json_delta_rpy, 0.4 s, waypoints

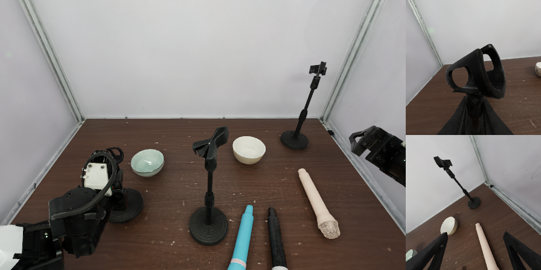R 279 -390 241, 90 -10 -42, -30 -84 -44, 93. L 271 228 162, 99 1 -13, -1 -100 -9, 26. Camera -86 8 581, 77 -1 -63, -1 -100 0

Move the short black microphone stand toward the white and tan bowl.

{"right": {"position": {"x": 0.0, "y": 0.0, "z": 0.1}}, "left": {"position": {"x": 1.5, "y": -1.9, "z": 17.6}, "rotation": {"roll": -3.8, "pitch": -2.2, "yaw": 0.6}, "grip": 0.00}}
